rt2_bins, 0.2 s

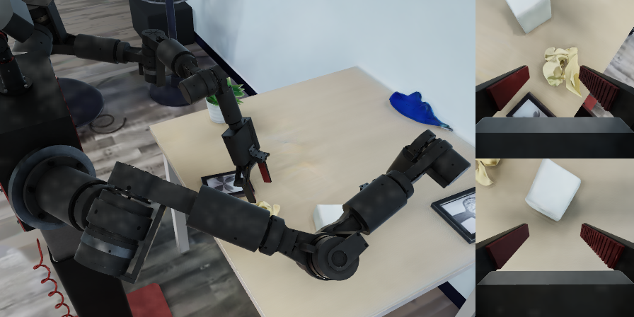R 619 -407 105, 0 24 -97, 100 3 0, 86. L 438 -191 121, 19 -31 -93, -84 -54 0, 84. Camera -9 -903 985, 35 66 -66, 89 -46 0

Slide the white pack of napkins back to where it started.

0 128 128 128 128 128 128 0 128 129 128 128 128 128 1
